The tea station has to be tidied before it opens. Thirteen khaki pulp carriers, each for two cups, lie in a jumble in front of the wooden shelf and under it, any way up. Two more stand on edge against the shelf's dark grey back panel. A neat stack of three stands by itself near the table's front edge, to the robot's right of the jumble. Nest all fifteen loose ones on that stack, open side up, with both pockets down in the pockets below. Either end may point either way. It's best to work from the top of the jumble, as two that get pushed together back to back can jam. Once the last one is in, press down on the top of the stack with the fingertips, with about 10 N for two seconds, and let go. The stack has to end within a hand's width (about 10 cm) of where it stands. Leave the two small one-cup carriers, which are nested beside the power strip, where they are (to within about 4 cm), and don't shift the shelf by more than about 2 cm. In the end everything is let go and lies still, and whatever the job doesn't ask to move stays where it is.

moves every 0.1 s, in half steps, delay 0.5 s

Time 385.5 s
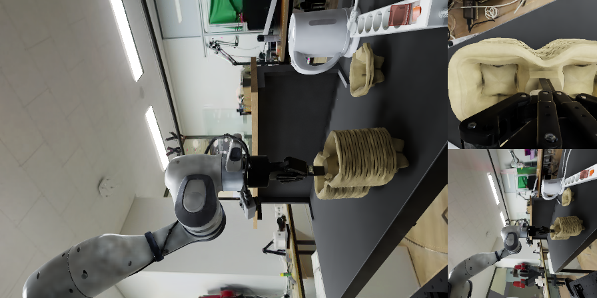C686 R649543247501600500596499529000e613400327

R501512488
R501512488
R501512488
R501512490
R501512490
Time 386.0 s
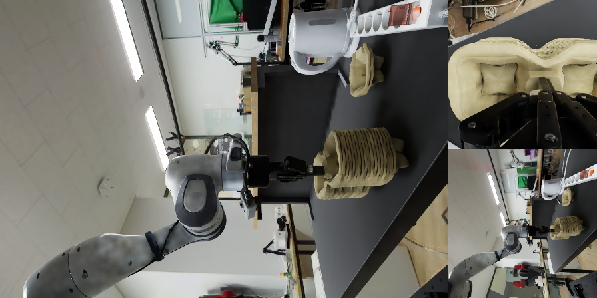C686 R649543246502600500596498529000e613400327

R501512490
R501512490
R501514490
R501516490
R501516490
R501516490
R501516490
R501516490
R501516490
R501516490
R501516490
R501516490
R501516490
R501516490
R501516490
R501516490
R501516490
R501516490
R501516490
R501516490
R501516490
R501516490
R501516490
R501516490
R501516490
R501516490
R501516490
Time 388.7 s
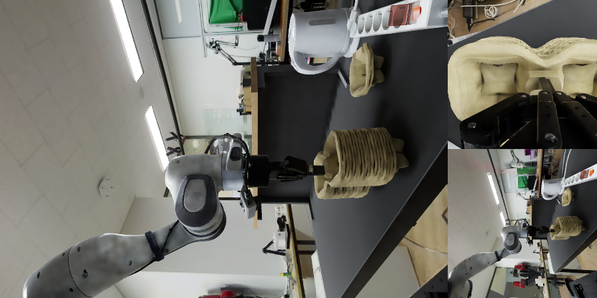C686 R649543246502600500596498529000e613400327

R501516490
R501516490
R501516490
R501516490
R501516490
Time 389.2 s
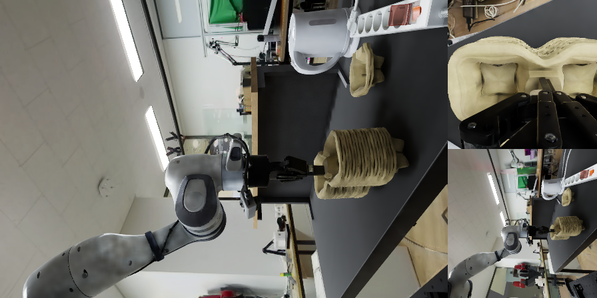C686 R649543246502600500596498529000e613400327

R501516490
R501516490
R501516490
R501516490
R501516490
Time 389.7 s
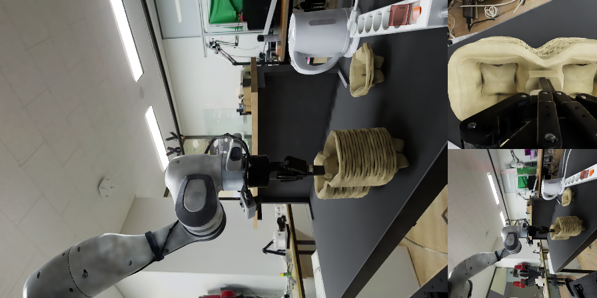C686 R649543246502600500596498529000e613400327

R501516490
R501516490
R501508490
R501502490
R501480490
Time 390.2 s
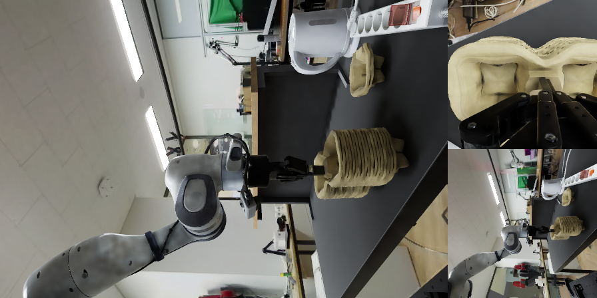C686 R649543246502600500596498529000e613400327

R501460490
R499434490502500504540
R498412494502500502540
R498386494502500502540
R498370496500500500540
R498346494500500500540
R499330490500500500540
R499332490500500502540
R497340490500500504527
